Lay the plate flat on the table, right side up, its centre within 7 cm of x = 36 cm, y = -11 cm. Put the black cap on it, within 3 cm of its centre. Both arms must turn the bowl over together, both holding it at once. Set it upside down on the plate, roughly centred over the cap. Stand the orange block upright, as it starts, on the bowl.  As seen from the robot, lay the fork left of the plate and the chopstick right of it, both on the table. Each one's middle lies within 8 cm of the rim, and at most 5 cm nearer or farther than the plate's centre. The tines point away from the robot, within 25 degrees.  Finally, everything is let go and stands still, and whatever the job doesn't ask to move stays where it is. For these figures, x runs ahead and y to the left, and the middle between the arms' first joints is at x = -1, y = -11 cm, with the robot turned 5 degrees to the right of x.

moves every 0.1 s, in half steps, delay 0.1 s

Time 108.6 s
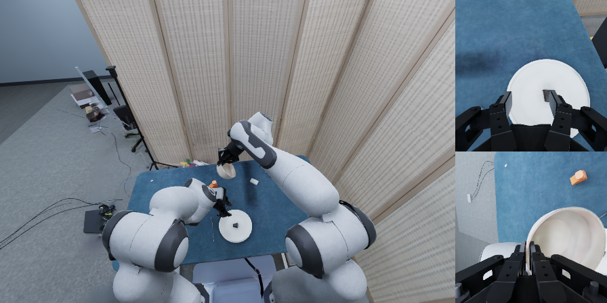C546 R483679401439579493578562509004e556622290 L494751376562578500493506400050e441622291

L484462525500498460500
L482464524502498460500
L484464525501498462500
L486464525499498462500
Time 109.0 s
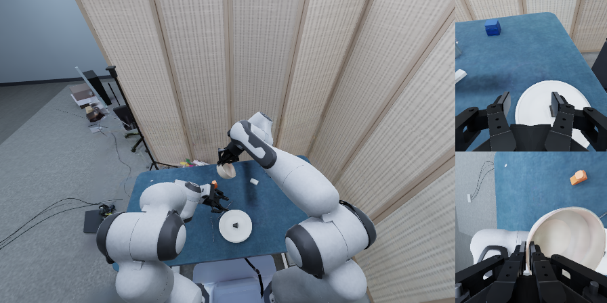C546 R483679401439579493578562509004e556622290 L491742380582557501496507400054e438623294

L484464527500498460500
L484464527502498460500
L482466524501496462500
L484462527501496462500
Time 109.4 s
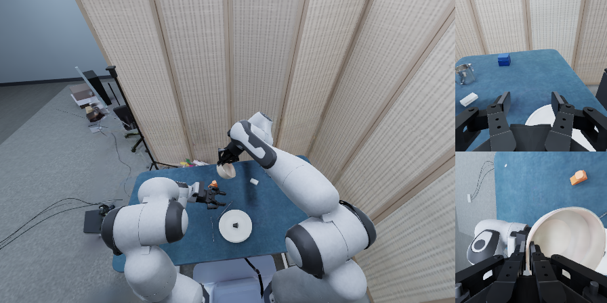C546 R483679401439579493578562509004e556622290 L487732384596527502501507400054e438626304

L482464526502498460500
L480466526502498460500
L482466526499498462500
L482462526499496462505
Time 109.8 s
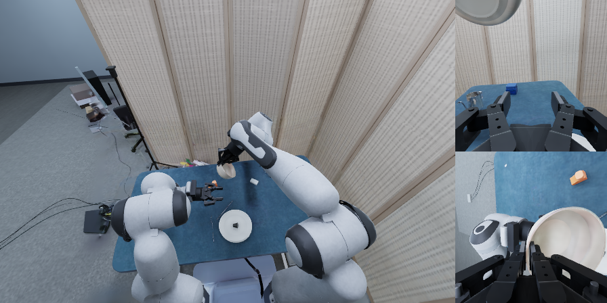C546 R483679401439579493578562509004e556622290 L484725388600502504504506400054e437630314

L482462526501496462505
L480466526501496462500
L482466526501498462500
L481464528502498460500
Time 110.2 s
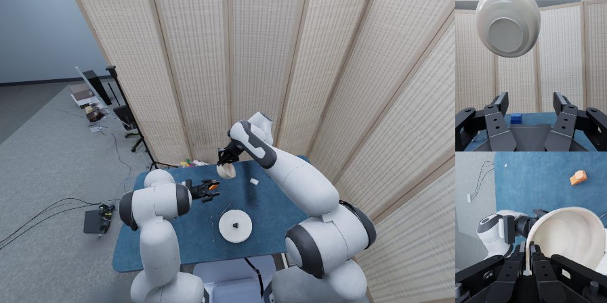C546 R483679401439579493578562509004e556622290 L480716392596473506507504400059e436637324

L482466526501496464500
L488482517500496478500
L491484513500498482500
L491480515500498480500
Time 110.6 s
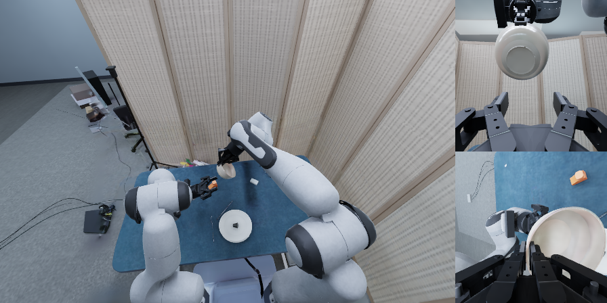C546 R483679401439579493578562509004e556622290 L477710396588453507509502400059e434643332

L488484517500498480500
L491492515499498486500
L493490511501498490500
L493492511501498490500
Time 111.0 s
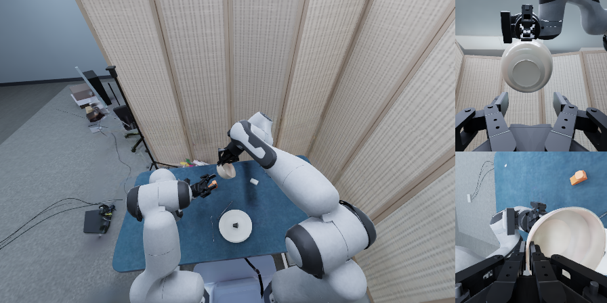C546 R483679401439579493578562509004e556622290 L475706398582443507509501400059e433646335

L493492509501498488500
L493490511499496486500
L493492511499496490500
L495496508
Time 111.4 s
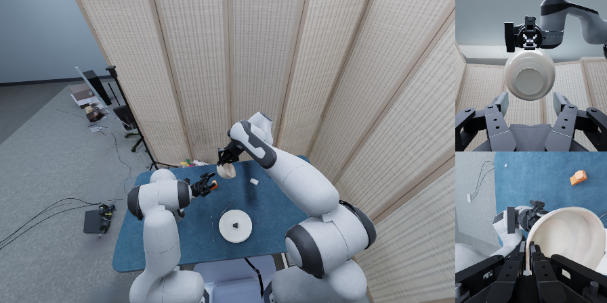C546 R483679401439579493578562509004e556622290 L474704399577437508510500400059e432647336

L495500506
L498502504
L498502504
L498502504
L498502504
L500502504
hold
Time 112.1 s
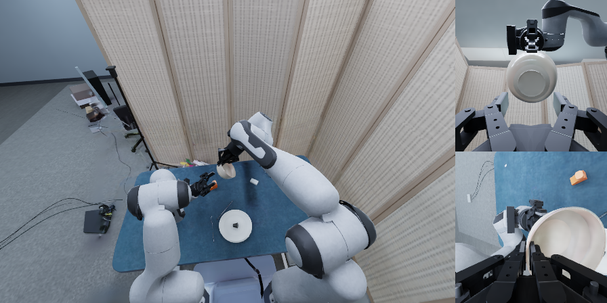C546 R483679401439579493578562509004e556622290 L474704400576436509511499401059e432647336

hold
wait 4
L514486501500502498500
L526474502
L536464501502502498500
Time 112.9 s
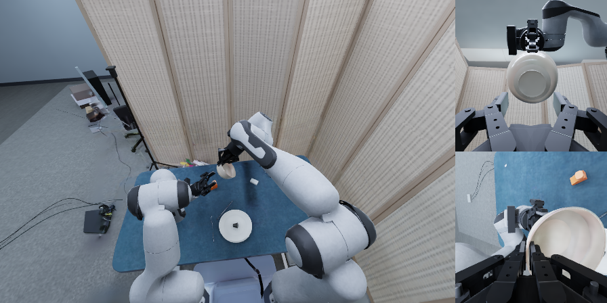C546 R483679401439579493578562509004e556622290 L476702400575435507510500400059e432647335

L534464501
L524472500
L518480502
L512488499
